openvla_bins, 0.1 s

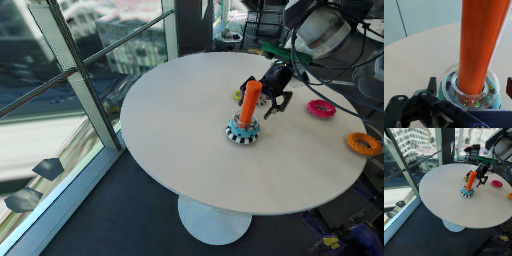R 183 -51 577, -62 78 -10, -70 -50 51, 88. Camera 465, 0 -70 -71

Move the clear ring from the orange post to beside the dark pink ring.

126 131 128 128 128 128 255
